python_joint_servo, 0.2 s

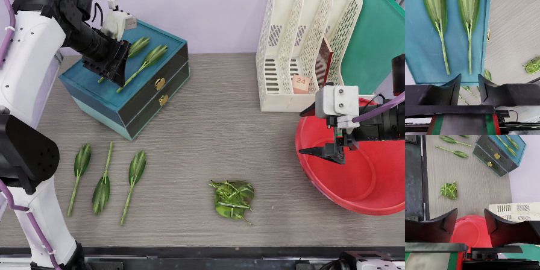R joints 1 69 75 -70 -52 -81, 250 -187 277, 26 80 -55, 94 -8 33, 72. L joints -5 121 128 -73 13 25, 457 245 210, 37 -26 -89, -54 -84 2, 41. Camera -7 4 707, 50 2 -86, 1 -100 -2
right.servo_j([0.014, 1.210, 1.317, -1.214, -0.914, -1.411])
right.gripper.move(0.072)
left.servo_j([-0.086, 2.109, 2.236, -1.279, 0.226, 0.435])
left.gripper.move(0.041)

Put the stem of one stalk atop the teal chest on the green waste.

left.servo_j([-0.098, 2.073, 2.107, -1.148, 0.218, 0.414])
left.gripper.move(0.040)
